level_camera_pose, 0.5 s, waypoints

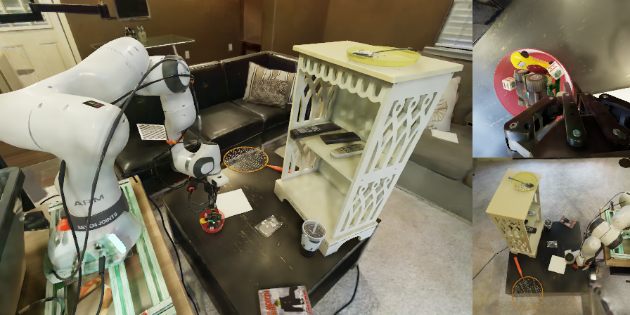R -121 858 763, 0 97 -25, 0 25 97, 4. Camera 900, -1 58 81, 100 1 0
R470714441500597475500525597004

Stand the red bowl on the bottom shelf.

R470706441500597475498525597000
